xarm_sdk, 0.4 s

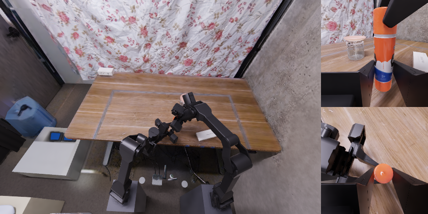R 391 -21 161, 28 46 -85, 87 -49 2, 22. L 394 -19 96, 69 -72 -4, -72 -70 2, 23. Camera -61 68 856, 62 1 -79, 4 -100 3
right.set_servo_cartesian([391.3, -21.5, 161.0, 178.5, -32.3, 61.3])
right.set_gripper_position(215)
left.set_servo_cartesian([393.5, -18.8, 95.8, 156.5, -87.2, -22.4])
left.set_gripper_position(223)

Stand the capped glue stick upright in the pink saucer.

right.set_servo_cartesian([389.7, -23.1, 169.2, 179.8, -29.0, 60.5])
right.set_gripper_position(0)
left.set_servo_cartesian([393.6, -19.3, 97.0, 15.4, -89.7, 118.1])
left.set_gripper_position(0)
